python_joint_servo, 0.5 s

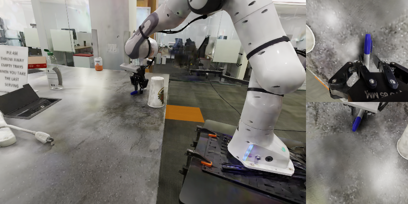R joints 1 33 -21 -103 15 133 76, 618 -209 11, 0 0 -100, 97 -26 -1, 42. Camera 148 643 358, 36 -84 -39, -91 -42 5
arm.servo_j([0.010, 0.573, -0.371, -1.799, 0.263, 2.327, 1.328])
arm.gripper.move(0.042)

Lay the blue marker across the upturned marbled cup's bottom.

arm.servo_j([0.013, 0.568, -0.373, -1.804, 0.258, 2.324, 1.333])
arm.gripper.move(0.000)
